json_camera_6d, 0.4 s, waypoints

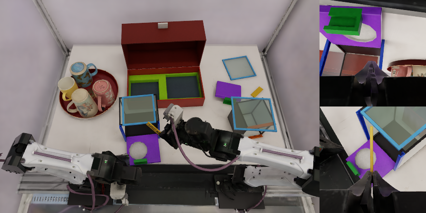R 8 101 816, -79 -19 58, 54 -66 52, 4. L -137 207 899, 13 14 98, -99 10 12, 0. Camera 981, -1 -49 -87
{"right": {"position": [0.008, 0.101, 0.816], "rotation": [-0.284, -0.724, -0.629, 0.538, -0.663, 0.520], "gripper": 0.004}, "left": {"position": [-0.137, 0.207, 0.899], "rotation": [0.084, 0.986, -0.147, -0.988, 0.102, 0.117], "gripper": 0.000}}

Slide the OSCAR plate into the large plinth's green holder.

{"right": {"position": [0.047, 0.202, 0.915], "rotation": [-0.669, -0.407, -0.622, 0.036, -0.854, 0.519], "gripper": 0.000}, "left": {"position": [-0.118, 0.236, 0.951], "rotation": [0.167, 0.955, -0.245, -0.958, 0.216, 0.191], "gripper": 0.000}}
